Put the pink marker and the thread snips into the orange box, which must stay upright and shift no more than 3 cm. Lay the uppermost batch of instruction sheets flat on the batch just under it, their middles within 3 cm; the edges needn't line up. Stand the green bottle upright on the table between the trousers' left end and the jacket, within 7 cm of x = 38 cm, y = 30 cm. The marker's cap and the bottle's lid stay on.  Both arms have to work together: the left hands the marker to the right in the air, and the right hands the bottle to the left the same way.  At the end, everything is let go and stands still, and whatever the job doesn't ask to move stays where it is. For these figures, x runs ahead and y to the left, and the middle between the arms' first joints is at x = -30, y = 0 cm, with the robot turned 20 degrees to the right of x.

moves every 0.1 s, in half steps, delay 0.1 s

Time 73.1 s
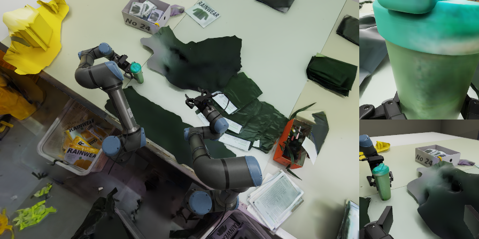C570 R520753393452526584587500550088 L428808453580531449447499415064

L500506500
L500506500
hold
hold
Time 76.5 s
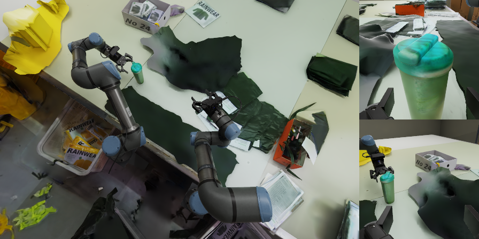C570 R528734379452526584587500550088 L416793460580531449447499415088

R507488489 L484482508
R505490490 L485484507
R504488488 L487484506
R506488487 L485484509
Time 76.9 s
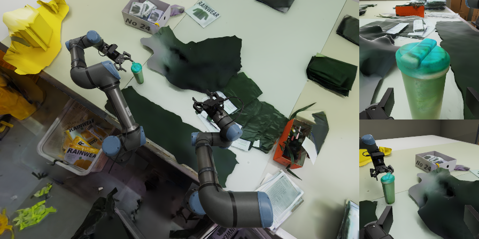C570 R529732377452526584587500550088 L414791461580531449447499415088

R505490490 L486484508
R502498496 L493494504
hold
hold
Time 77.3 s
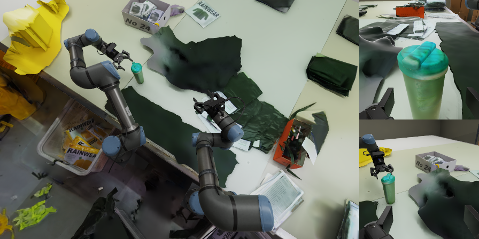C570 R530730376452526584587500550088 L413789463580531449447499415088

hold
hold
hold
hold
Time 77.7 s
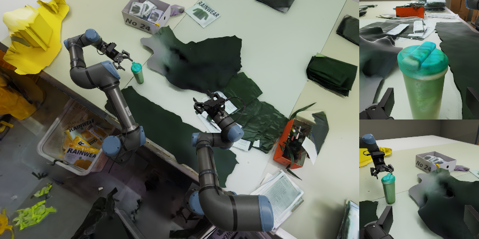C570 R530730376452526584587500550088 L413789463580531449447499415088

hold
hold
hold
hold
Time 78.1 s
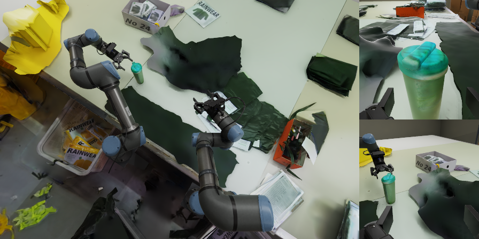C570 R530730376452526584587500550088 L412788463580531449447499415088

hold
hold
hold
hold
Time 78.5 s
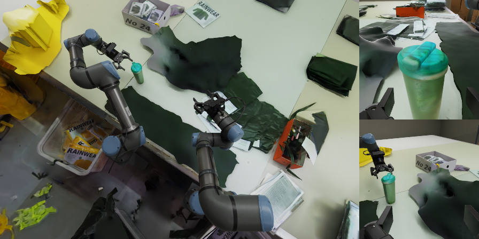C570 R530730376452526584587500550088 L412789463580531449447499415088

done
